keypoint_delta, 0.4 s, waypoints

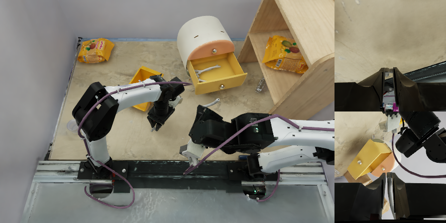R 102 602 311, -37 67 64, -76 -62 20, 13. L -55 819 352, -2 100 -3, 81 0 -59, 18. Camera 879, -1 89 46, 100 1 0

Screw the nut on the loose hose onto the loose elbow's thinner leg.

R500500500490492503510507497 L512453517531490481554497444
